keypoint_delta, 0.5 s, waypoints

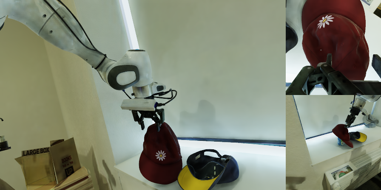R -1 140 722, -7 92 38, -87 -24 43, 70. Camera 354, 1 -2 100, 97 25 0

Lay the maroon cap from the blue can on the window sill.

R495535510505501498497499502
